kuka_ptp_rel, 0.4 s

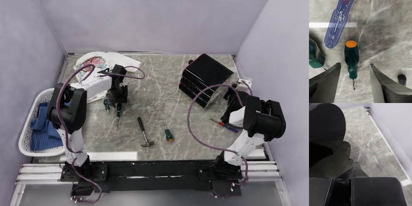R joints -17 104 26 71 0 -1, 410 -431 101, 95 -29 -11, -30 -96 0, 0. L joints -20 112 77 -44 -3 -20, 344 177 38, 19 -1 -98, 0 -100 1, 52. Camera -123 9 860, 50 -2 -86, -2 -100 2

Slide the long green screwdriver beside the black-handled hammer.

R: GRIP(0.3)
L: PTP_REL {A1 0.02, A2 0.78, A3 -1.05, A4 1.88, A5 0.00, A6 0.02}
L: GRIP(52.6)
